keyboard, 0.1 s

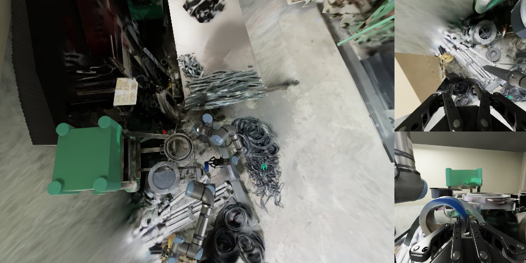R 111 2090 284, -100 0 -3, -3 -1 100, 17. L -174 1788 -472, 0 100 0, 33 0 94, 60. Camera 2182, 0 96 29, 100 0 0

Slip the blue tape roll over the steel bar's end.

R> x17 L> x1
